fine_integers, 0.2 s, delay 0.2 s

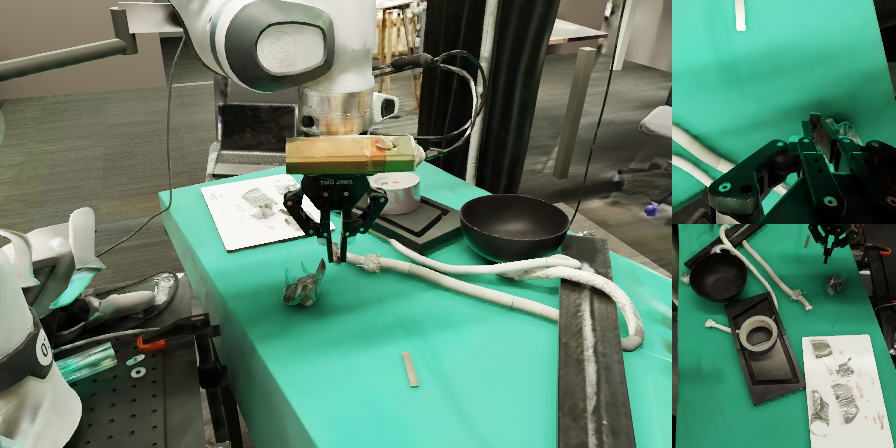R 402 86 109, -1 -8 -100, -98 18 -1, 9. Camera 260 -487 493, 21 84 -50, 97 -24 0
40209,8594,10893,19776,-23690,872,883

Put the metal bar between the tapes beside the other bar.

41573,1777,10127,20125,-23770,875,0
